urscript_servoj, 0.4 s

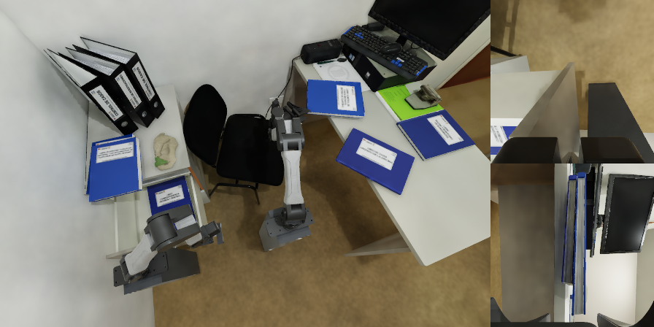R joints -13 154 88 64 60 -89, 481 -588 18, 30 -95 -2, 3 -2 100, 56. L joints -77 133 36 10 -7 19, 80 122 -191, 14 -1 -99, -99 9 -14, 0. Camera -92 -87 906, 41 -12 -91, -29 -96 0
servoj([-0.2219, 2.6956, 1.5335, 1.1221, 1.0461, -1.5600]) # right
rq_move(62) # right
servoj([-1.3396, 2.3296, 0.6298, 0.1676, -0.1298, 0.3243]) # left
rq_move(255) # left

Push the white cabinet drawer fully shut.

servoj([-0.2864, 2.7071, 1.5821, 1.1036, 0.9637, -1.5769]) # right
servoj([-1.2364, 2.3436, 0.6401, 0.2062, -0.1760, 0.4382]) # left
